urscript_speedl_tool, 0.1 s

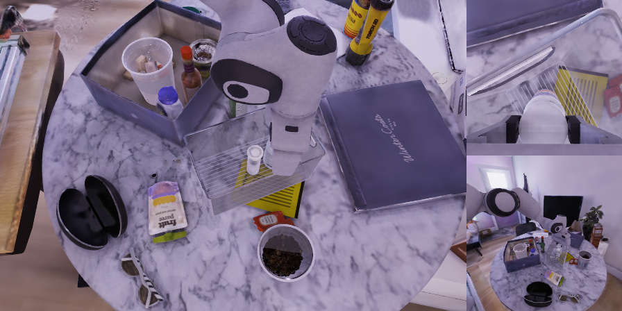R 100 571 327, -1 100 1, -11 1 -99, 47. Camera 670, 0 89 45, 100 0 0

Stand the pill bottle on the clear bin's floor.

speedl(in_tool([0.000, 0.000, 0.000, 0.00, 0.00, 0.00]), a=5)
rq_move(114)
